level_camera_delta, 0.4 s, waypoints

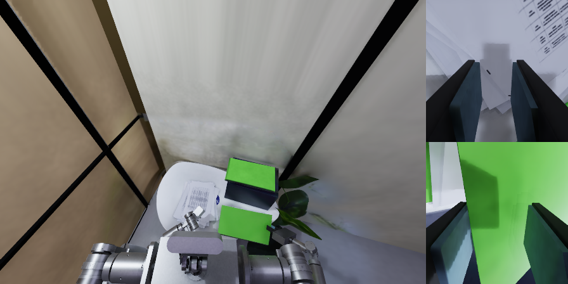R 443 1247 323, -58 55 61, -80 -51 -30, 33. L -77 1282 393, 15 96 24, 66 -27 70, 19. Camera 1362, 2 74 67, 100 -3 0

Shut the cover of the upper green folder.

R508542537453498508499 L415500517477445512501
